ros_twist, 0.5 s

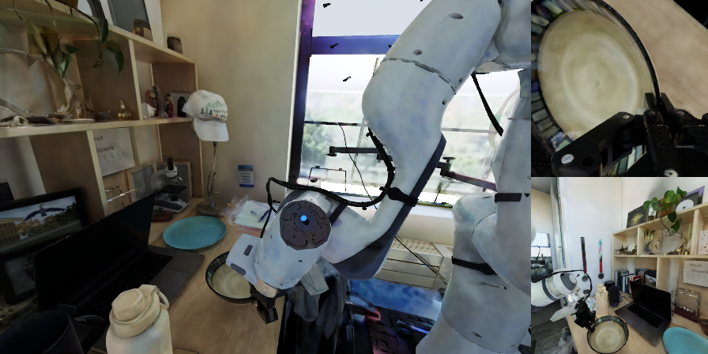R 446 35 105, 31 -39 -87, -56 67 -49, 8. Camera 328 420 546, 25 -92 -31, -96 -27 4

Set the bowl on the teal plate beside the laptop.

twist: {linear: {x: 0.001, y: -0.001, z: 0.001}, angular: {x: 0.00, y: 0.00, z: 0.00}}
gripper: {position: 0.000}
